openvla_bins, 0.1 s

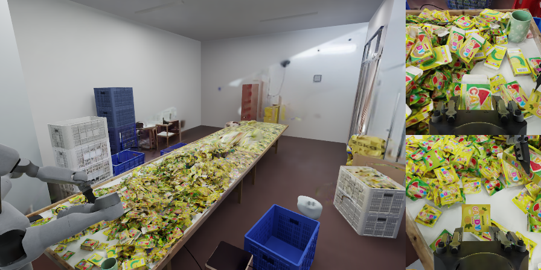R -782 641 1281, -21 71 67, 91 -10 40, 46. L -720 556 1415, 55 83 -12, -52 22 -83, 55. Camera 1059, 0 -97 -26

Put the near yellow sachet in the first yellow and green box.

145 119 124 128 119 124 0 128 128 128 128 128 128 39
